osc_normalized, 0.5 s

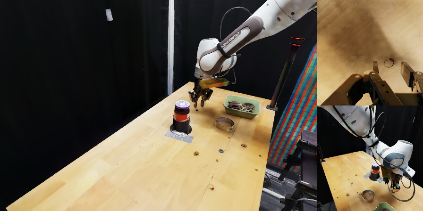R 679 -92 35, 1 2 -100, 55 84 2, 41. Camera 357 658 484, 55 -67 -50, -78 -63 -1

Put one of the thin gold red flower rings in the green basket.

[-0.001, -0.001, -0.069, -0.005, 0.004, 0.001, 0.07]
